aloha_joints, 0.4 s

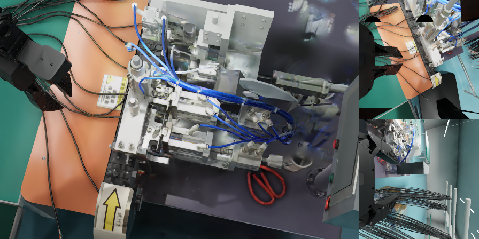R joints 74 -8 -4 -145 -6 -10 3, 271 -235 224, 96 13 -25, 13 -99 0, 108. L joints 77 103 45 -89 18 -7 -51, 373 400 66, 3 -28 -96, -99 12 -7, 23. Camera 164 41 1114, 25 13 -96, 46 -89 0
[1.347, 1.794, 0.788, -1.549, 0.318, -0.123, -0.896, 0.21, 1.297, -0.139, -0.078, -2.537, -0.110, -0.180, 0.051, 1.00]

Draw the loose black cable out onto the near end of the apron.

[1.352, 1.798, 0.784, -1.543, 0.321, -0.126, -0.899, 0.22, 1.297, -0.139, -0.078, -2.537, -0.110, -0.180, 0.051, 1.00]
